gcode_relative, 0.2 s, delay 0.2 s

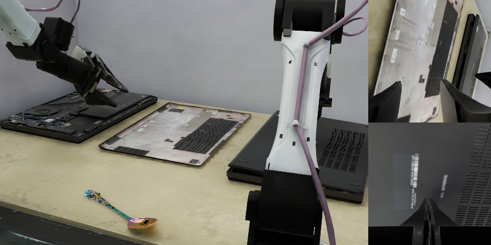R 489 -235 60, 37 3 -93, 13 -99 2, 0. L 454 224 97, 75 -45 -49, 25 -50 83, 40. Camera -503 -410 418, 85 40 -33, 43 -90 0

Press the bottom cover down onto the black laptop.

T1 G91 G1 X-1.0 Y0.0 Z-4.5 A-0.2 B0.0 C0.0 S0.0
T2 G91 G1 X5.4 Y3.0 Z-1.2 A-0.6 B0.4 C0.1 S40.8
